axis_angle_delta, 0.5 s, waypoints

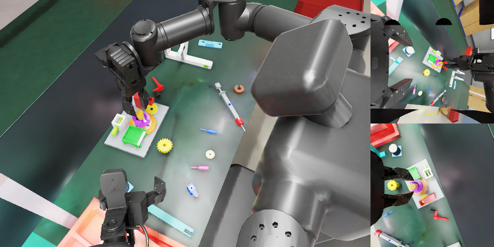R 500 -65 125, -2 0 -100, -31 -95 0, 40. L 336 176 191, 40 -57 -71, -82 -57 0, 108. Camera 101 321 886, 25 -46 -85, -88 -47 0

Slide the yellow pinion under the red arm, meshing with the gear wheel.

right position: -0.8 -1.8 0.6; rotation: 0.15 -0.58 0.80 6.7; gripper: 8.1
left position: 0.5 -2.4 -1.5; rotation: 0.26 0.07 -0.96 7.6; gripper: 8.3
